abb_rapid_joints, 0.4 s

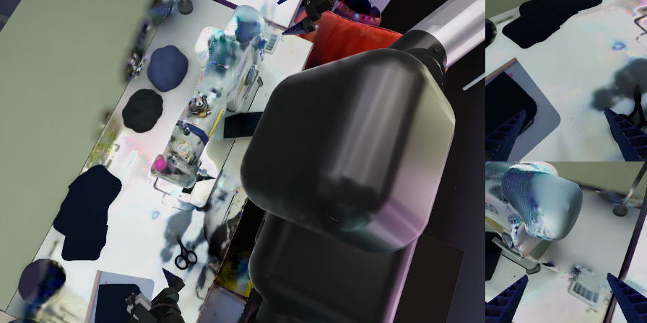R joints 65 -76 -37 -92 19 -50 -11, 246 -520 198, 71 38 -60, 49 -87 2, 103. L joints 37 66 2 -119 63 13 108, 300 369 73, 72 -25 -65, -40 -91 -9, 103. Camera 133 57 899, 7 -16 -98, -92 -39 0
T_ROB_R: MoveAbsJ [64.6,-76.2,-36.6,-92.1,19.1,-49.6,-10.8], vmax, fine, tool0;
T_ROB_R: g_MoveTo 103.4;
T_ROB_L: MoveAbsJ [37.4,65.6,1.6,-119.1,63.4,12.8,108.3], vmax, fine, tool0;
T_ROB_L: g_MoveTo 103.4;

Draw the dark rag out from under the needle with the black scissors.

T_ROB_L: MoveAbsJ [30.5,76.8,-20.7,-116.3,48.6,-5.4,96.6], vmax, fine, tool0;
